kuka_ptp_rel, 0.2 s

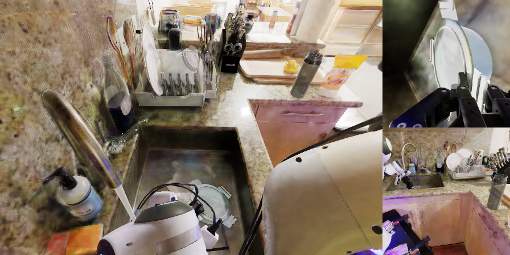R joints 64 66 -9 -65 -22 95 59, 428 441 65, 15 -70 -70, -5 70 -71, 18. Camera 247 611 669, 59 -43 -68, -58 -82 2

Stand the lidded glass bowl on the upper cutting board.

PTP_REL {A1 0.41, A2 -3.43, A3 0.14, A4 -3.09, A5 -0.19, A6 -0.38, A7 0.17}
GRIP(0.0)
